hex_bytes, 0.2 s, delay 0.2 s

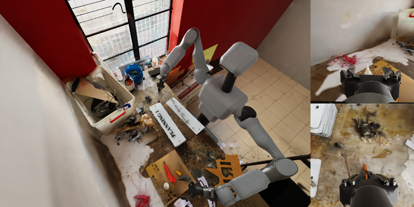R 41 1179 863, -17 97 -16, -69 0 72, 7. L 145 1044 -26, -90 42 11, 12 0 99, 88. Camera 1193, 0 86 52, 100 0 0

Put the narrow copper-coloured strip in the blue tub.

828807763800800800FFF800800800800800800000
